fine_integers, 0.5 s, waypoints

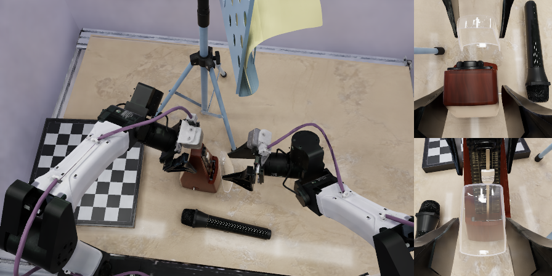R 276 7 139, 6 98 -18, 100 -7 -5, 56. L 287 90 148, -5 -86 -51, -100 5 1, 60. Camera 0 32 918, 40 4 -91, 11 -99 0
27643,657,13940,-14212,-12596,-11240,5607,28716,9017,14847,15424,-16155,8751,5988

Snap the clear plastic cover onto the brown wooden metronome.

28218,3093,15978,-13343,-12754,-11713,1520,28717,8998,14855,15425,-16163,8754,1844
